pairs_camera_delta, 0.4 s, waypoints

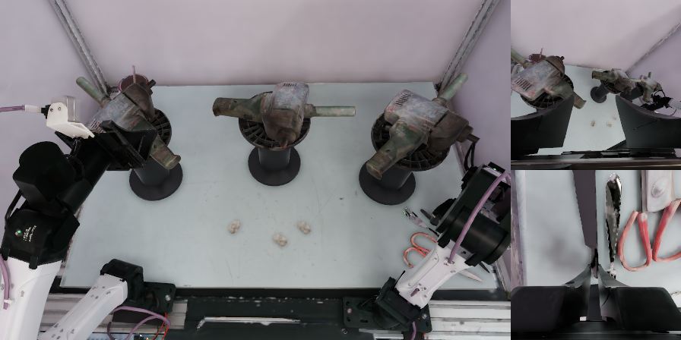R 492 141 1009, 7 59 80, -84 46 -27, 15. L -235 -70 714, 31 -77 55, 86 -1 -51, 85. Camera 967, -4 -52 -85

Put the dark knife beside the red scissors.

R: position x=+1 y=-2 z=+0 rotation rx=+0.6 ry=+0.2 rz=+0.1 grip=-15 | L: position x=+0 y=+0 z=+0
